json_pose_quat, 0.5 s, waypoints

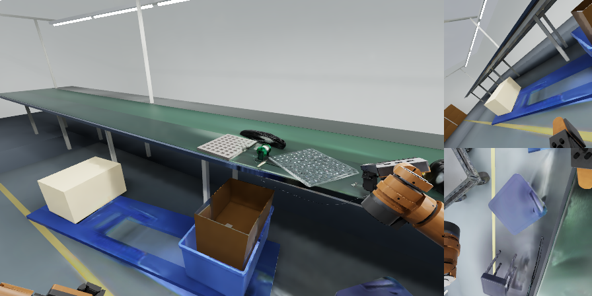R 725 -600 14, -24 -7 -97, -37 93 3, 37, tips -96 -77 145, -97 -113 142, -72 -131 146, -37 -90 43, -19 -109 34. L 571 502 -292, 88 28 -38, 27 -96 -7, 151, tips -94 46 167, -183 208 115, -159 232 111, -37 91 42, -18 109 35. Base. Camera 82 0 492, 92 1 -40, 1 -100 -1
{"right": {"position": [0.725, -0.600, 0.014], "rotation": [0.124, 0.191, -0.974, 0.010], "gripper": 0.037, "thumb": [-0.096, -0.077, 0.145], "index": [-0.097, -0.113, 0.142], "middle": [-0.072, -0.131, 0.146], "ring": [-0.037, -0.090, 0.043], "little": [-0.019, -0.109, 0.034]}, "left": {"position": [0.571, 0.502, -0.292], "rotation": [0.105, -0.826, -0.094, -0.545], "gripper": 0.151, "thumb": [-0.094, 0.046, 0.167], "index": [-0.183, 0.208, 0.115], "middle": [-0.159, 0.232, 0.111], "ring": [-0.037, 0.091, 0.042], "little": [-0.018, 0.109, 0.035]}, "base": [0.000, 0.000, 0.000]}

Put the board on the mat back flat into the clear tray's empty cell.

{"right": {"position": [0.727, -0.601, 0.024], "rotation": [0.125, 0.192, -0.973, 0.010], "gripper": 0.030, "thumb": [-0.096, -0.078, 0.145], "index": [-0.092, -0.108, 0.143], "middle": [-0.067, -0.124, 0.144]}, "left": {"index": [-0.183, 0.207, 0.115], "middle": [-0.159, 0.231, 0.111], "little": [-0.019, 0.109, 0.034]}}
